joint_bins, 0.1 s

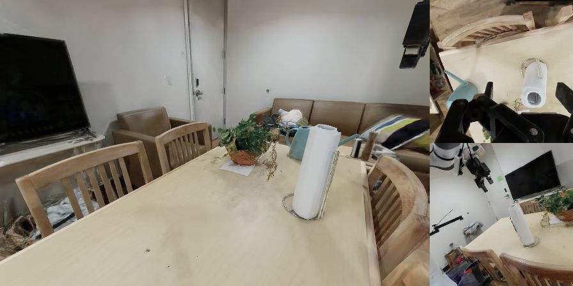R joints -2 -25 5 -133 -15 109 2, 429 -43 444, 3 -27 -96, -3 96 -27, 84. Camera 358 506 424, 75 -55 -36, -60 -80 -1

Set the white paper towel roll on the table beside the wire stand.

128 131 126 122 133 146 127 255
